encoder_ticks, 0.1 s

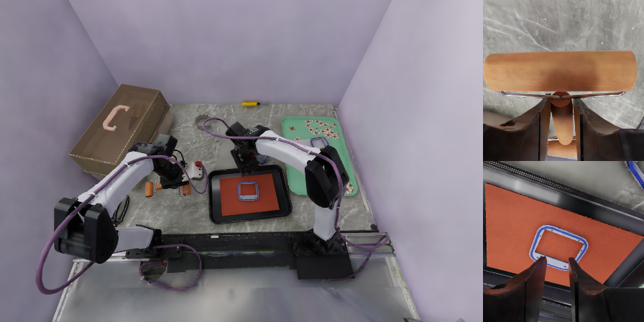R joints 44 112 88 -54 2 19, 278 -33 91, 18 13 -97, 42 -91 -5, 27. L joints -15 76 54 -61 14 67, 222 239 108, 6 -28 -96, -99 -13 -2, 23. Camera -120 9 862, 50 -3 -86, -2 -100 2
2546,3319,3054,1435,2067,2267,27,1879,2915,2668,1359,2210,2811,23

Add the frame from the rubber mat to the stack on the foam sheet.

2603,3417,3127,1315,2058,2546,28,1917,2925,2635,1366,2270,2911,0
